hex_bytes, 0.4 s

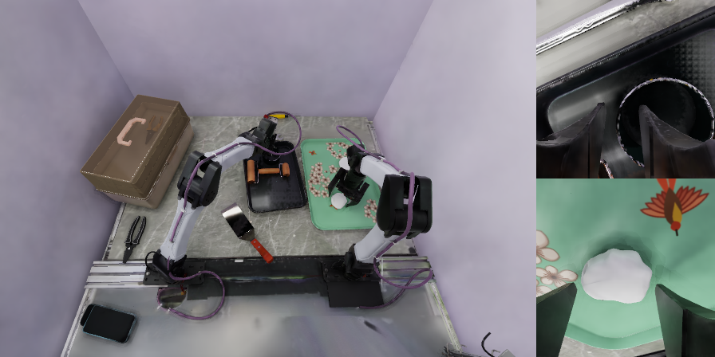R 310 834 398, 4 100 7, 79 1 -61, 76. L 3 820 630, 18 72 67, 97 -1 -25, 29. Camera 862, 2 86 50, 100 -2 0

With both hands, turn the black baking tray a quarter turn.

81680470582680F82925B9BF7BD6086897B089FA90
